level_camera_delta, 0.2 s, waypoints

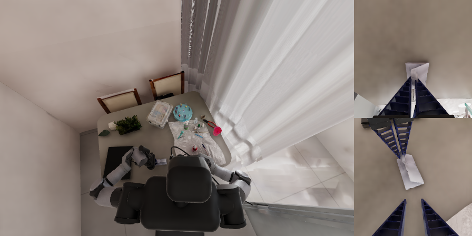R -54 1205 244, -74 65 15, 20 0 98, 29. L -174 1208 240, 25 97 3, -10 0 99, 8. Camera 1239, -1 88 47, 100 1 0

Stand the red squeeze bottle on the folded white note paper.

R500492503501500502501 L502502497500500499492
